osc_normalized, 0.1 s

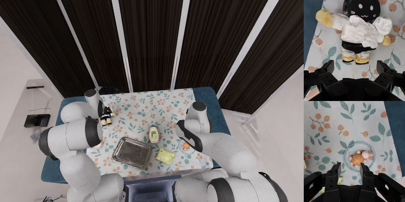R 341 -267 176, 0 0 -100, -35 -94 0, 38. L 513 339 94, 0 0 -100, 43 -90 0, 85. Camera -91 -13 1201, 56 -2 -83, -4 -100 -1

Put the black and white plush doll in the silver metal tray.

[0.001, 0.003, -0.003, 0.000, 0.000, 0.000, 0.11, 0.000, 0.000, 0.000, 0.000, 0.000, 0.000, -0.99]
